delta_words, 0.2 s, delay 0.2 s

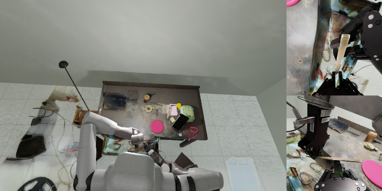R 46 1187 205, -59 26 77, 74 -20 64, 19. L -35 1194 192, -4 100 -2, 20 -1 -98, 9. Camera 1249, 2 88 48, 100 -2 0

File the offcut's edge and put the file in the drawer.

R right 0 tipaway 0 close 19 L right 32 up 21 away 11 tipleft 3 close 9
